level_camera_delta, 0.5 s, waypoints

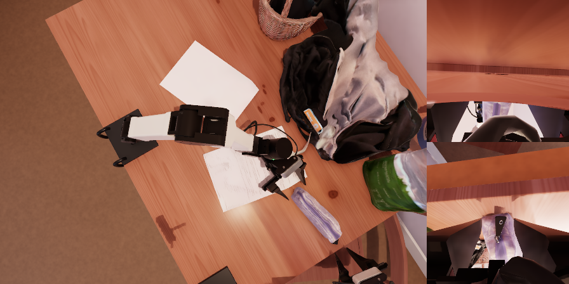R 412 874 -242, -26 73 63, -93 -1 -37, 41. L 270 886 -41, 59 32 -74, 77 4 63, 74. Camera 913, 0 99 13, 100 0 0

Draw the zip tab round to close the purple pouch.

R490440472500499501501 L472460536501502497501
